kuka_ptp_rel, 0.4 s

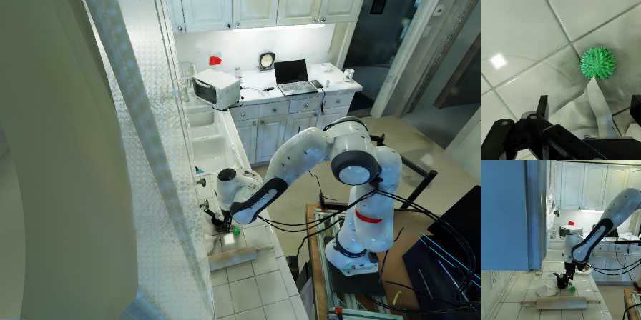R joints -4 14 -4 -133 3 147 1, 516 -73 47, 0 0 -100, 19 98 0, 81. Camera 419 492 1012, 6 -72 -69, -100 -9 0

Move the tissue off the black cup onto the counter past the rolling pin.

PTP_REL {A1 0.20, A2 -0.04, A3 -0.18, A4 0.07, A5 0.04, A6 -0.35, A7 -0.02}
GRIP(19.5)
